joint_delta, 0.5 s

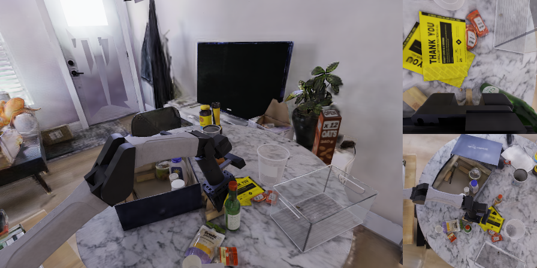R joints -11 157 141 -60 19 10, 513 -147 31, 17 -36 -92, -41 -87 26, 12. Camera 131 -427 554, 67 58 -45, 63 -78 -6

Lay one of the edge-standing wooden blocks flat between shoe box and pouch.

R500494502507502500488
